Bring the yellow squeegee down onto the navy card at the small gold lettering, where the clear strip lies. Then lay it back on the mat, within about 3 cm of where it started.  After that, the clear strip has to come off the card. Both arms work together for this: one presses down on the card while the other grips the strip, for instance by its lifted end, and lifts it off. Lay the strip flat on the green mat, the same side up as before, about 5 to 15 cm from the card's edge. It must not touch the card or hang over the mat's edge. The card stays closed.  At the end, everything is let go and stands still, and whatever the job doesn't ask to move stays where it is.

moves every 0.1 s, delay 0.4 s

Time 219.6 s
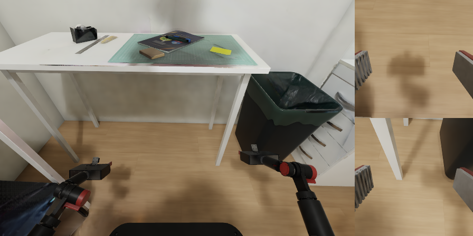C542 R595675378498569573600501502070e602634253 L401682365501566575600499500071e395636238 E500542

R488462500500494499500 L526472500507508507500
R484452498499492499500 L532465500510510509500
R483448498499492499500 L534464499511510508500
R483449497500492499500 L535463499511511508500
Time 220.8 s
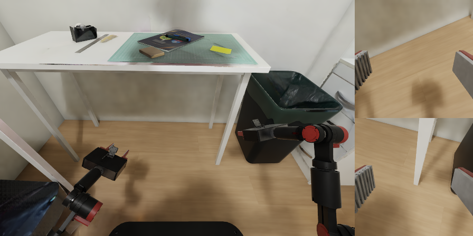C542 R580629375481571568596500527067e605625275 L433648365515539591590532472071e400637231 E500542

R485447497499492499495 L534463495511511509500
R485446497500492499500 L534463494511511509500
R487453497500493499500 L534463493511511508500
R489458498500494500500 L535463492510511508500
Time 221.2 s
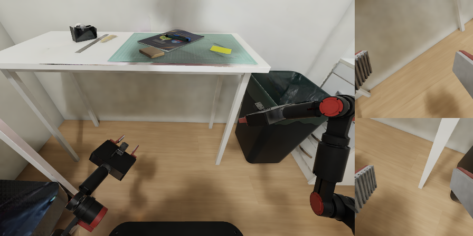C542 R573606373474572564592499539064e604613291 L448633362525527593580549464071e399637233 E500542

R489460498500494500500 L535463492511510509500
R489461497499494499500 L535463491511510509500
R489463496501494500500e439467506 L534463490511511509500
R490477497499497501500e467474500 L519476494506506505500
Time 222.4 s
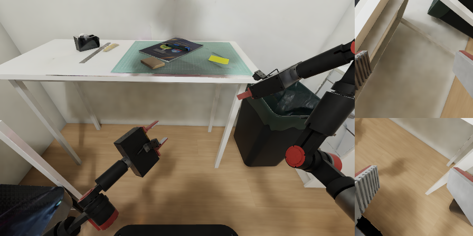C542 R563576368460574554580499560059e587588308 L488606351557503582542585468071e397635248 E500542

R494477498500497500500 L519477490506506505500
R495480499500497500500 L514481492505504504500e505480497
R494477498501497500500 L518479488506506505500e504478500
R496481499499497499500 L514484491504505503500
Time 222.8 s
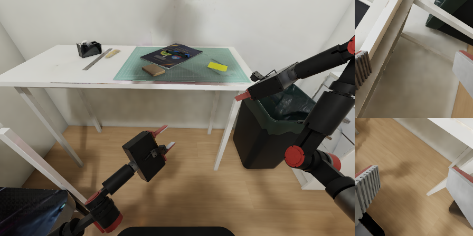C542 R558578368458574552577499564058e584589309 L493609348563501578535589471071e395637248 E500542

R495477498500496500500 L519479488506506505500
R496480499499498500500 L514483490505505504500
R494477498500497500495 L518480486506506505500
R496481499499497499495 L513485489505504504500
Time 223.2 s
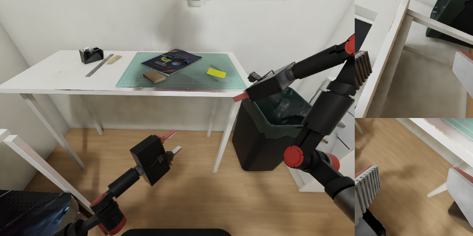C541 R551578369456575550574499568058e578588311 L495610345569500572525594476071e390636251 E500542

R495477498500497500500 L517481484506506505500
R496480499499497499500 L513484488505505504500
R494477498500497500500 L516483483506506505500e502478500
R496481499499498500500 L512486486504505504500e504481494
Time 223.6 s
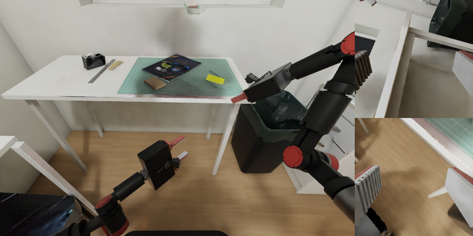C542 R551580368454575547571499571055e580589310 L505614339575499566517597482071e392637252 E500542

R495477498501497500500 L517482481505506504500
R496481499500497499500 L513487485504504503500
R499490500 L505493493502502501500e499487500
R500495500 L502496496501502501500e497492503
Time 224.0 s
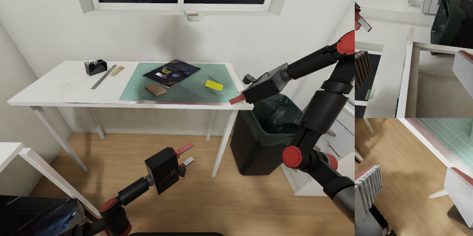C542 R553580367452576544568500574054e583588309 L515615333580499559508599491071e396636252 E500542

R499497500 L503497496502502502500
R499497500 L503496496
R500497500500499500500 L502497496
R500497500 L502498496501501501500
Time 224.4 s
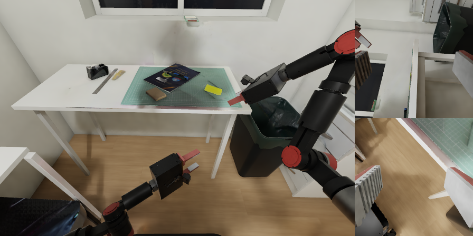C542 R555582366451576542565499576054e586590309 L522620327583499556505600495071e401638250 E500542

R500497500 L502497497
R500498500 L502497497
R499498500 L502498497501501501500
R500498500 L502498497
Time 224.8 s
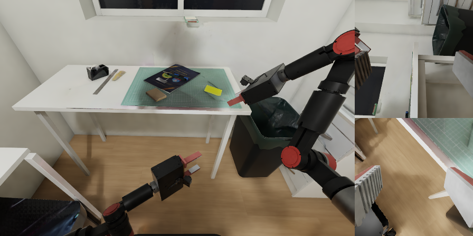C542 R550583366451576542565499576054e581590309 L519620326584500554503600496071e396638252 E500542

R500497500 L502497497501501500500e502497496
R500498500 L502498497
R500498500 L501498497500501501500
R500497500 L501498497
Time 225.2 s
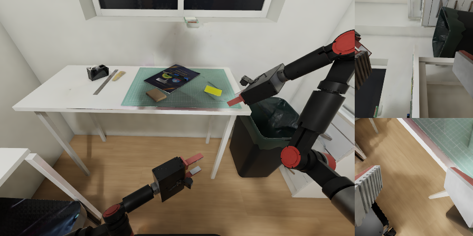C542 R550583366451577542564499576054e581590309 L520620324585500553502600497071e395638252 E500542

R499497500 L502497497501501501500
R500498500500499500500 L502498497
L501499499e503501496
Le503501495
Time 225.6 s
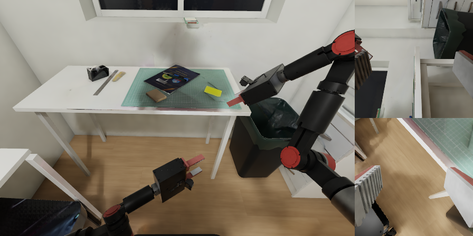C542 R551584360452577542566499576054e581592303 L521621318586500550501600498071e395639249 E500542

hold
hold
B504497500
B508494500
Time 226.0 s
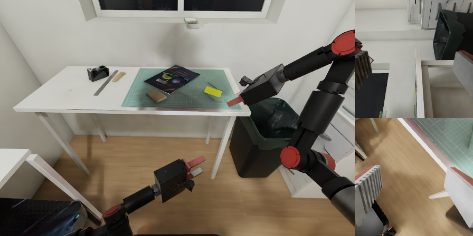C542 R550585360452577542565499576054e581592303 L522621317587501549499600500071e395639249 E500542

B512491500
B515490500
B515489500
B515489500
B515489500
